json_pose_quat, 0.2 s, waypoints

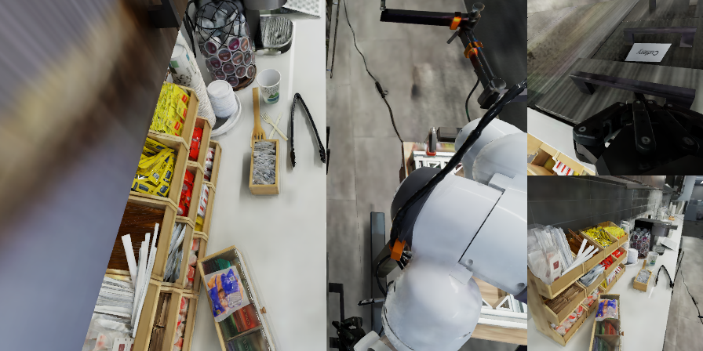R 305 310 -96, 48 -45 -75, 20 89 -41, 0. Camera 393 352 932, 17 -44 -88, -98 -14 -12
{"arm": {"position": [0.305, 0.310, -0.096], "rotation": [0.265, 0.040, 0.936, -0.229], "gripper": 0.000}}

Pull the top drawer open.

{"arm": {"position": [0.238, 0.303, -0.100], "rotation": [0.153, 0.012, 0.960, -0.236]}}
